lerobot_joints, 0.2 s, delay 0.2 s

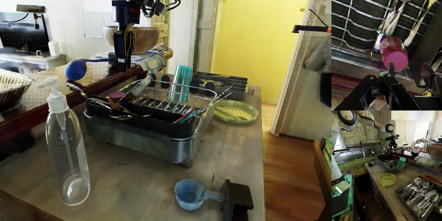R joints 19 31 -15 -76 13 109 -17, 716 120 229, 4 8 -100, -34 94 6, 42. Camera 386 601 373, 35 -83 -44, -92 -40 3
{"j1.pos": 19.3, "j2.pos": 31.4, "j3.pos": -15.2, "j4.pos": -75.8, "j5.pos": 12.7, "j6.pos": 109.4, "j7.pos": -17.5, "grip.pos": 50}

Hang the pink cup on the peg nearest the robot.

{"j1.pos": 20.3, "j2.pos": 41.2, "j3.pos": -16.1, "j4.pos": -63.0, "j5.pos": 9.8, "j6.pos": 104.4, "j7.pos": -11.6, "grip.pos": 49}
